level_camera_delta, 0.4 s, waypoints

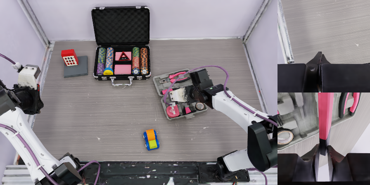R 237 869 502, -14 84 53, -23 -54 81, 14. L -371 696 357, 10 75 66, 99 1 -16, 0. Camera 971, -2 87 49, 100 2 0

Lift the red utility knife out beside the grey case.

R505500493489514503486 L500500500500500500500
